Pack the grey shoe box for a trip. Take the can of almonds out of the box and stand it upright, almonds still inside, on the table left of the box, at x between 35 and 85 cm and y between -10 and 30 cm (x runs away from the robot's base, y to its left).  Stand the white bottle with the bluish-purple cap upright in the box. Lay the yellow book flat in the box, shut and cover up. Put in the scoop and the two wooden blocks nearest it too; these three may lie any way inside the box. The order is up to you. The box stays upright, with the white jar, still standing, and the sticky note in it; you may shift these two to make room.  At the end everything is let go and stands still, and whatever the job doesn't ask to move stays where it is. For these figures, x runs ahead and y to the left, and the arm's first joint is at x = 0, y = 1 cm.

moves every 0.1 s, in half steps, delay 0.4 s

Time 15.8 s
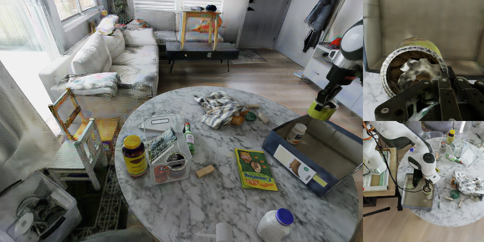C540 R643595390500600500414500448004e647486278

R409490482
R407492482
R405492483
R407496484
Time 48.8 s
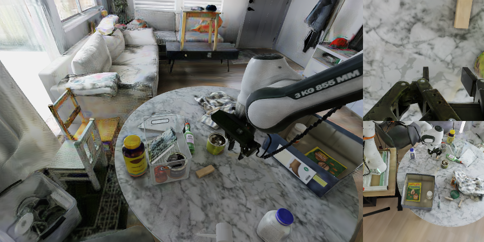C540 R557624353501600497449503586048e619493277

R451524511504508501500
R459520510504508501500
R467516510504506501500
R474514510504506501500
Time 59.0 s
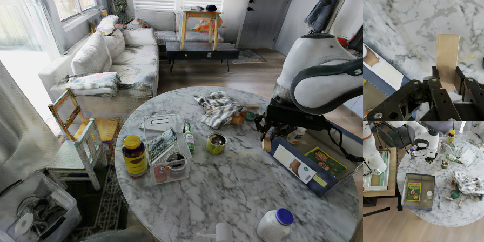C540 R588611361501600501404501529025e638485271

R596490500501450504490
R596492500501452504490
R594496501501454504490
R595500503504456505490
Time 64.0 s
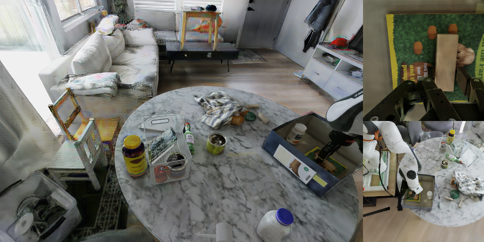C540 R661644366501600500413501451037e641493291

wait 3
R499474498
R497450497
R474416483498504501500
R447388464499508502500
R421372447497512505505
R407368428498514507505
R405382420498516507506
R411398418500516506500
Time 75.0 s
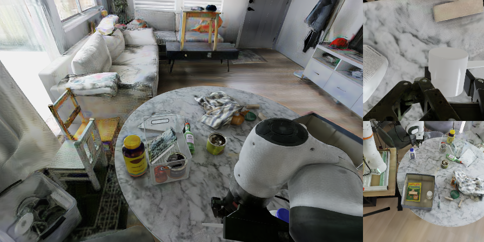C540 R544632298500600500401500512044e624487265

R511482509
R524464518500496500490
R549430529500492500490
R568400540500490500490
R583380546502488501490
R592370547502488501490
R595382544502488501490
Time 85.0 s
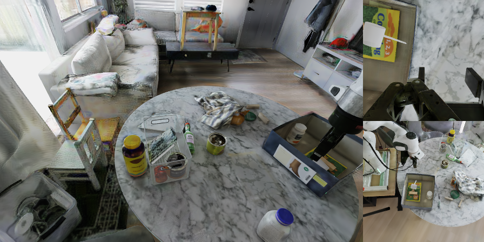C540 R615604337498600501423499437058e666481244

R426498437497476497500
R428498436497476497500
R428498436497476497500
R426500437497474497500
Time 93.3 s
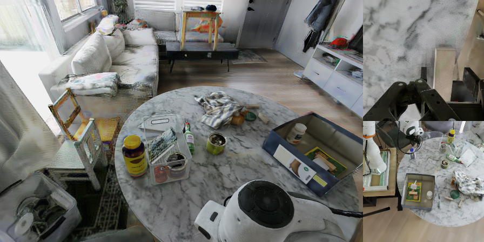C540 R536648278501600501510500400052e609494263

R505496494500500500476
R505496494500500500476
R505496494500500500476
R505498496
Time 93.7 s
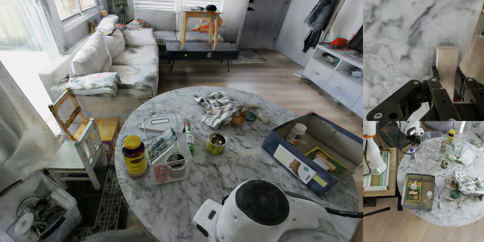C540 R535649279500600501509501400025e608495263

R505498496
R506496498
R504496499
R506478500
R507460502
R510436505
R514416506
R519412507
R521416506
R518442505
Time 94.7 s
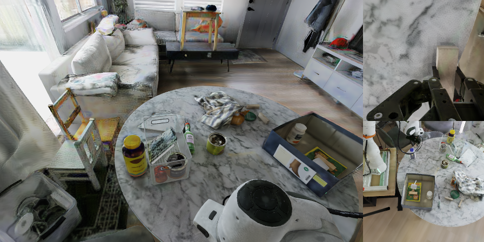C540 R535648279499600501509501400025e609494263

R515466502
R513484500
R510494499495498497490
R508496500495498497490
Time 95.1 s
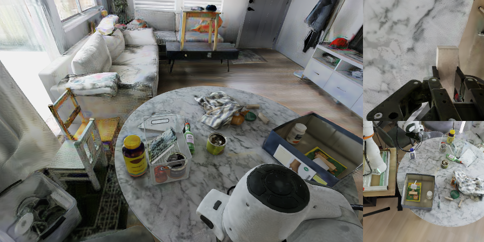C540 R536637280499600502509502400025e616490261

R504494501
R501492502
R498494501
R498496501
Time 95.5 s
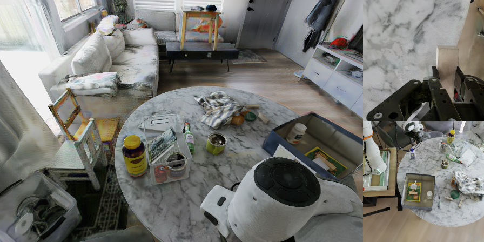C540 R537635280500600501509501400025e620488260

hold
hold
hold
hold
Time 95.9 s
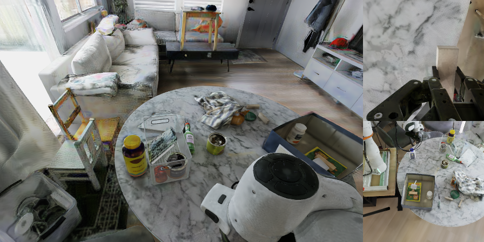C540 R538634280500600500509500400025e620488260

R511482509500504500490
R524462518500508500490
R547426532500516500490
R567398542500520500490
R586378549502524501490
R597370552502524501490
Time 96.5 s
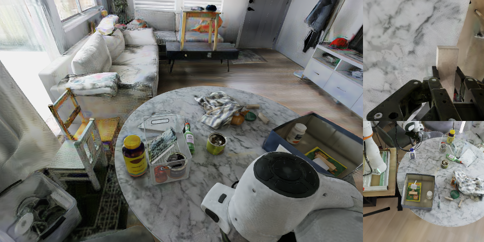C540 R538633281500600500509500400025e622487259

R599386550503526503490
R597404546501526504490
R592432543501526504490
R587450540501526502490
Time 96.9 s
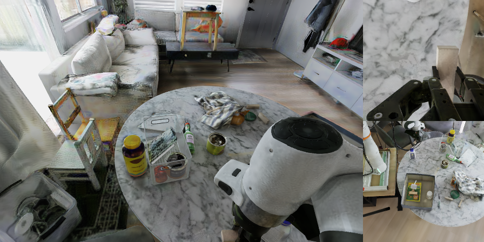C540 R545620287502600500499500400025e633483257

R584466543501526502490
R585476545501528502490
R583482548502528501490
R584490550502528501490
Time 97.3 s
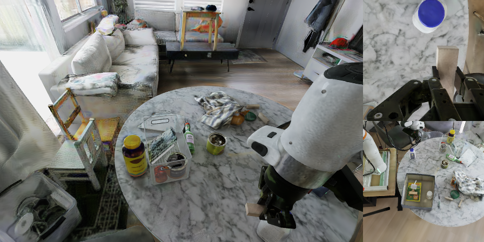C540 R559605295501600500487500401025e651480250

R585494552504528501490
R585498554504528501490
R588498555506528500490
R588498557506530500490
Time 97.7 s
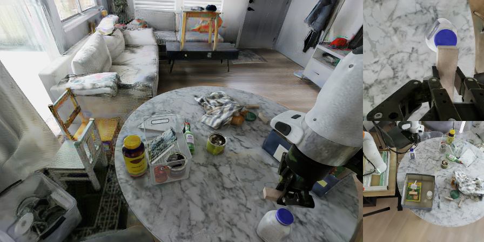C540 R571602302501600498476498403025e660480246

R586498556506528498490
R586498556506528498490
R586498556506528498490
R586498556506528498490
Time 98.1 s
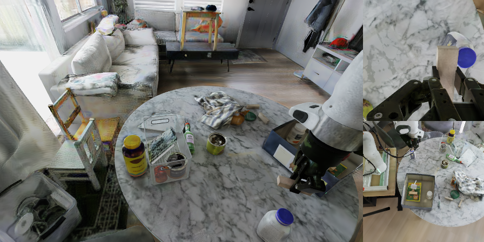C540 R583601310500600498463498407025e665481243

R586498556504528499490
R586498556504530499490
R584500556504528499490
R586500556506528498490
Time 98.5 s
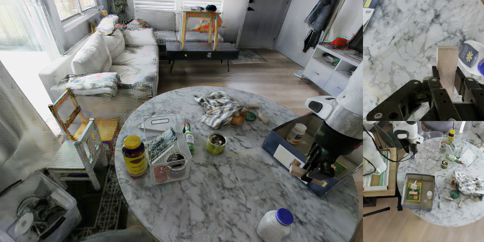C540 R595601318500600498452498412025e668482240

R586500557506528498490
R584498556506526498490
R583500561506526498490
R582502563505526496490
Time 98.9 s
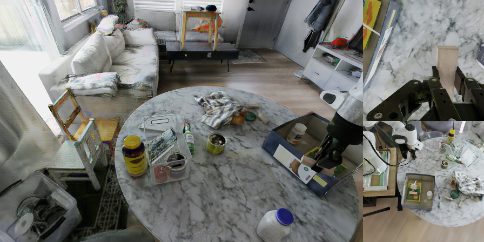C540 R607601326499600498440498420025e669482238

R581502567505524496490
R582512571505524496490
R583520575505522496490
R583528575505518494490
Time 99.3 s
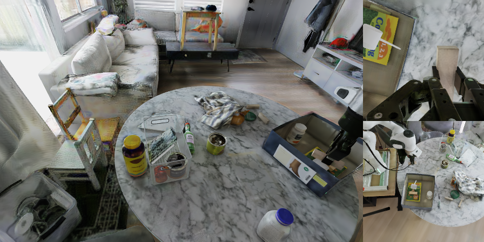C540 R619601332499600498430498428025e669482237

R583538575505516494490
R582544578504514493490
R581548576504512493490
R581554576502508493490
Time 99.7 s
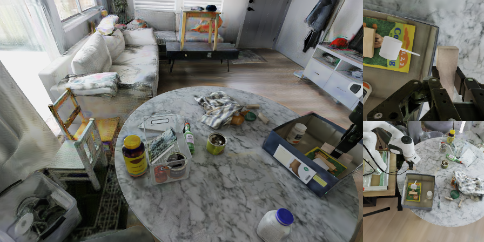C540 R631602339498600498422497437025e668482239

R581558574502508493490
R576560573503506495490
R576564573503506495490
R576564573503506495490
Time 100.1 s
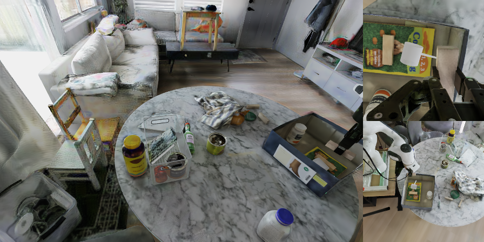C540 R642607346498600499418498443025e665481245

R578564572502506493490
R580566572504506493490
R583566573504506493490
R584566571503506491490
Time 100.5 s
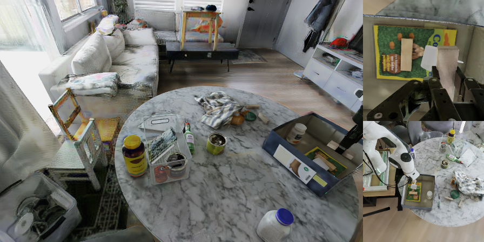C540 R652614352497600499416497446025e661481256

R583572569503504491490
R578574566503504491490
R562560552501502489490
R548562542501502489490
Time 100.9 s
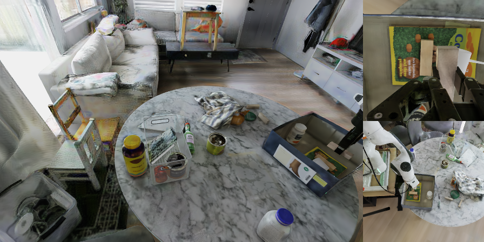C540 R661622359496600499414496449025e655483268

R534562536503500491490
R528560531504500493490
R527552527503500491490
R526546524503500491490
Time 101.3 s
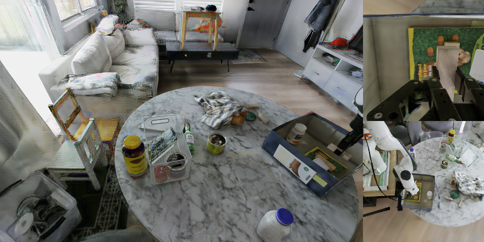C540 R669630365496600499413496451025e649487280

R523538522504500493490
R523534520504500493490
R523532520504500493490
R523528520504500493490
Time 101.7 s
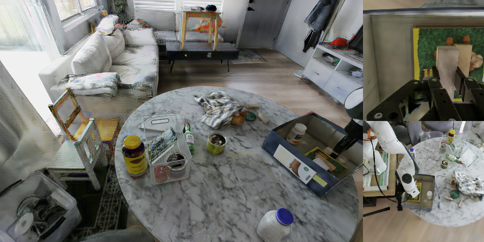C540 R670637366497600498413497451025e646490287

R520528519504500493490
R520528519504500493490
R522526518504500493490
R522522518504500493490
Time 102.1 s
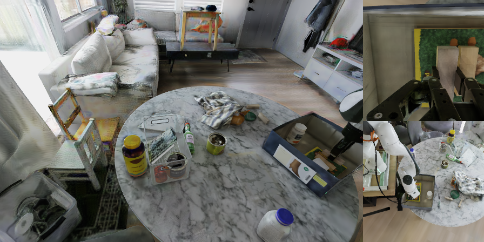C540 R670641367497600498413497451025e645492291

R522516516504500493490
R522512516504500493490
R520510517505500494490
R520510517505500494490
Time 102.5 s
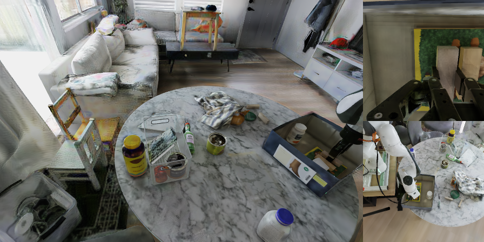C540 R670643367497600498413497451025e644494292

R517510514503502495490
R513508509
R506506505
hold
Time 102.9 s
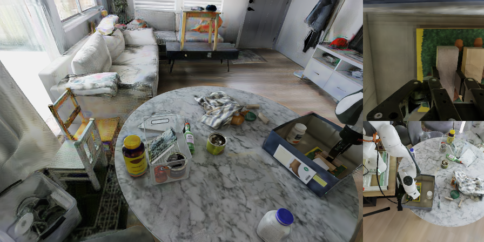C540 R671644368498600499413498451025e644494293

hold
hold
hold
hold
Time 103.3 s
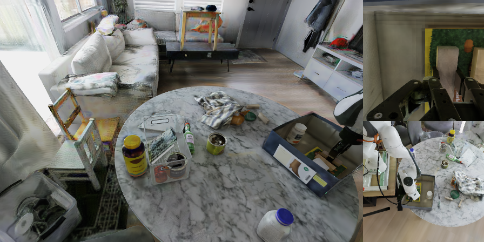C540 R673645369500600500413500451025e644495295

hold
hold
hold
hold
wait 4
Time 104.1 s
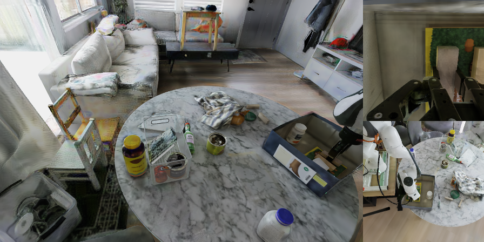C540 R673645369500600500413500451025e644496295

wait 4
R499498498500498500514
R499498498500498500512
R499498498500498500512
R499498498500498500505
hold
hold
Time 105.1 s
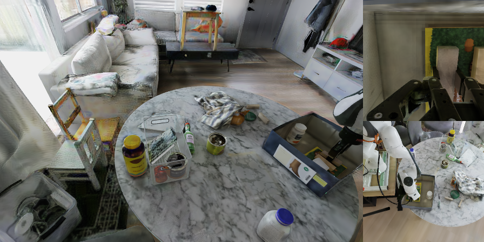C540 R673645369500600500412500452028e644496295

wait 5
R499474498
R498448499
R475414480
R451388463
R429374444499506504506
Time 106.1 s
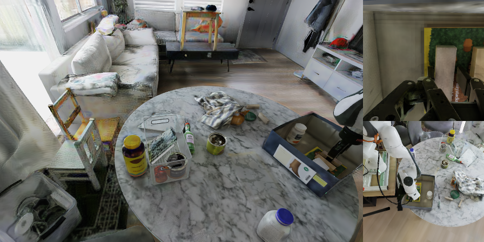C540 R673645369500600500413500451037e644495294

R415366432500506506506
R410370425500506506506
R411376420502506508500
R417396425502508506500
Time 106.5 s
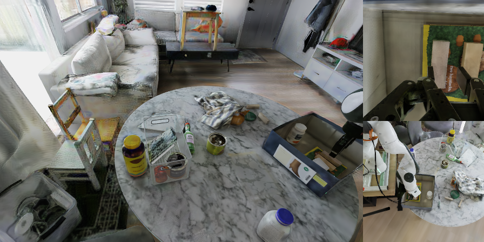C540 R671635368503600500414503449037e646490285

R420414430502506506500
R423436433501506504505
R428452434499506502505
R433464437498506501500
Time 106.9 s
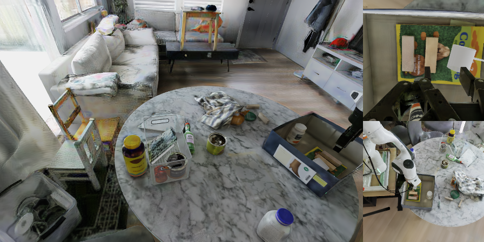C540 R658617359502600500414502449044e657482264

R433474439498506499500
R431480439499506498500
R432486441499506498500
R430490440499506498500
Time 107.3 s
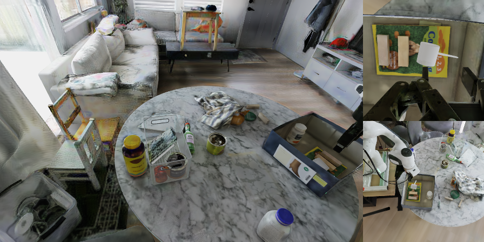C540 R646608350500600501414500449050e665481249

R427492438499506498500
R428492440498506501500
R427492438498506501506
R425492437498506501506
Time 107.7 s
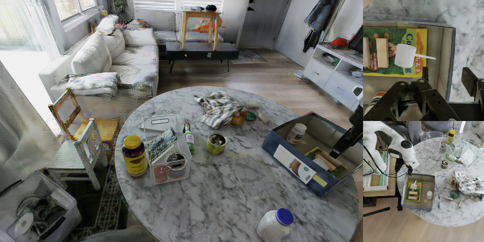C540 R635606341500600501414500449050e667482241

R423492438496506501500
R420494436496508501500
R418494437496508501500
R420494436496508501500
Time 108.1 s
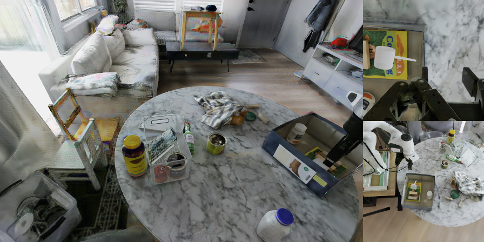C540 R624606332501600502414502449053e669483237

R418494437496506501500
R418494437494506502500
R420494436494506502500
R420494436494508502506
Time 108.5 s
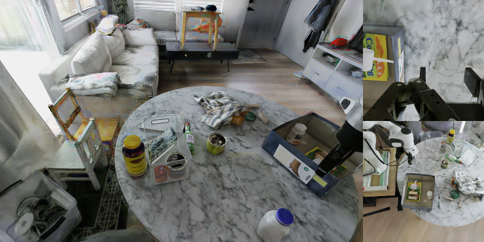C540 R613606324501600502414502449056e670483234

R418494435496508501506
R418494437496508501505
R421496438496506501500
R425496445494506502500
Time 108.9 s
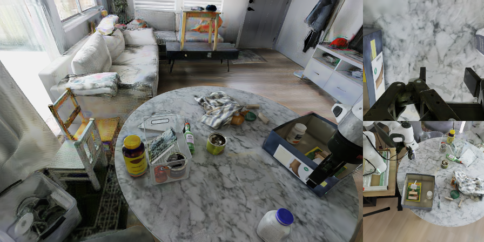C540 R601605315501600502414502448056e670483234

R430496454494506502500
R437496465494506500500
R444498473494506500500
R449500478494508500500
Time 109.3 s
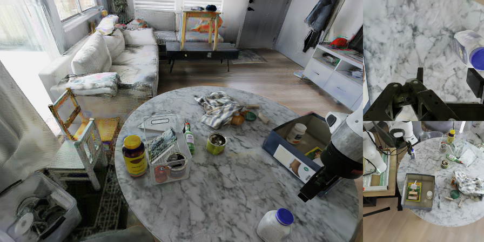C540 R591605306501600502414502449062e670483234

R454502480494508500500
R457502484494506500500
R458502486494506500500
R458502486494506500500
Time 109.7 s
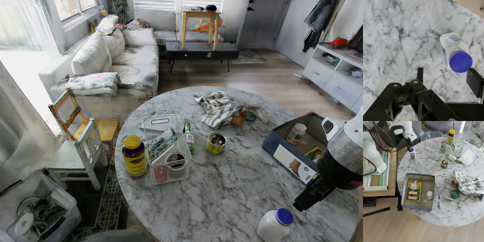C540 R585604300500600503414501449062e670483235

R458502486494506500500
R460502485494506500500
R465502490494506500500
R470502492494506500500
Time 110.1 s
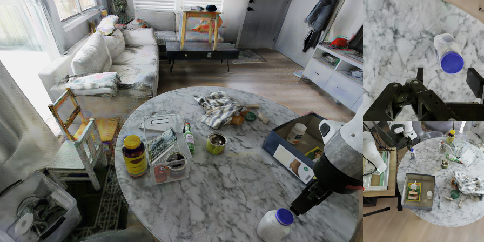C540 R582604298500600503414501449062e668483236

R473502494494506500500
R475502495494506500500
R475502495494506500500
R478502496496506499500
